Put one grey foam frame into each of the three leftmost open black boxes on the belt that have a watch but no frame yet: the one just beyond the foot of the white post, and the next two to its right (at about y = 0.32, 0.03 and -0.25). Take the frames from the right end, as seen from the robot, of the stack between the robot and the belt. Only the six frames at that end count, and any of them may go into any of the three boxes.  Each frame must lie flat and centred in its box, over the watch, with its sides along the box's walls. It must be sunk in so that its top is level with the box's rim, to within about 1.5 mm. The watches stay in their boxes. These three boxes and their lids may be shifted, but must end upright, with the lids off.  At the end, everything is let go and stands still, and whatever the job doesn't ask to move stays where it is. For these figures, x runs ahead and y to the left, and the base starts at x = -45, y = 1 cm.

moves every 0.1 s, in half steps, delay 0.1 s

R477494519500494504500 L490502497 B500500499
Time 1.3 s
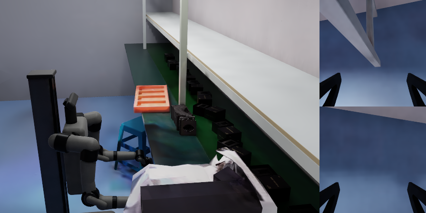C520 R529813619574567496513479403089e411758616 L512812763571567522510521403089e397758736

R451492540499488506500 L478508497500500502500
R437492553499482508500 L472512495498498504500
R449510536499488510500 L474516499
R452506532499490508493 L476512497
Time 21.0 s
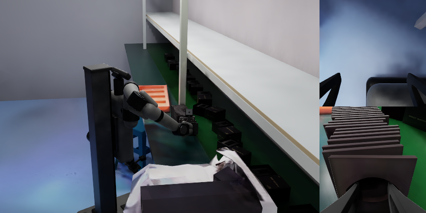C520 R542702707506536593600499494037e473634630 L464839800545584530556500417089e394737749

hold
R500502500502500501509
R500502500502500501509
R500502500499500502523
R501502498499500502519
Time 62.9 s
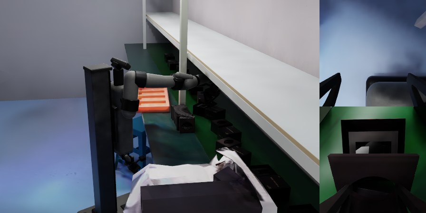C520 R581690784476595520564500577055e523634714 L463839800544585530556500417089e406726753

R500500500500500500508
R496502502500498500508
R499500502500500500508
R499498502500500500508
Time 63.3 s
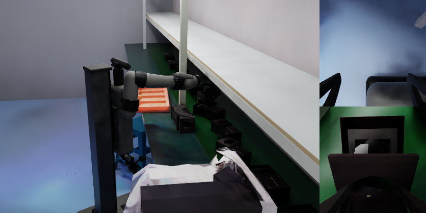C520 R581691783476595519564501577055e523634715 L463839800544585530556500417089e406726753

R499498502500500500508
R482500512491498496508
R465504520481494492508
R452500532478490493508
R450498534478492493508
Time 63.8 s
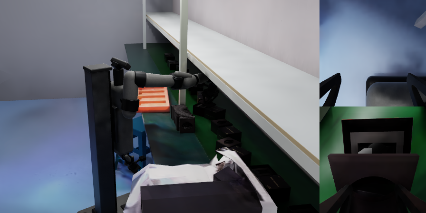C520 R577692785478597511563505577055e522633716 L463839800544585530555500417089e406726753

R461504519478496493508
R469506513482496495508
R487508505489498498508e483496525
R493512503497500501508e488498518
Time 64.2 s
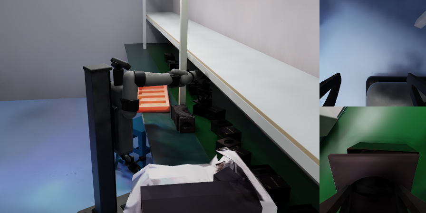C520 R570694790482598498560513579055e518632722 L463839800544585530556500417089e406726753

R502512497500500500508
R507508500501500498508
R506510502500500500508
R503512502502500501508
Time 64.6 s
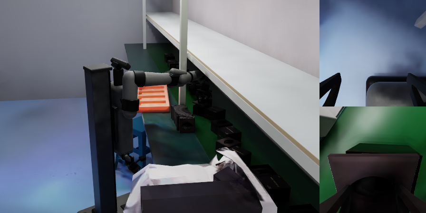C520 R571695790483598498560512579055e517632724 L463839800544585530556500417089e406726753

R501516498499500502508
R505510496500500500508
R506506499500500500508
R510504499500500500508e497504512
